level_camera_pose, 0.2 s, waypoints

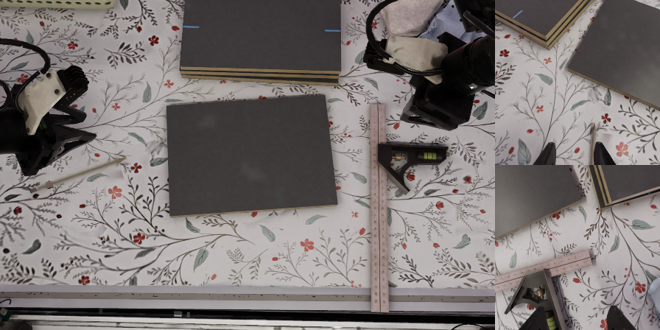R 216 780 338, -37 92 8, 31 4 95, 52. L -233 786 300, 67 68 30, 46 -7 -88, 30. Camera 875, -1 95 30, 100 1 0
R554695334463592508531504595052 L442696325567568530546493412030

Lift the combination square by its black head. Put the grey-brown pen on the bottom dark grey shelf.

R560697323473596501515503599053 L438701317569568526537498407029
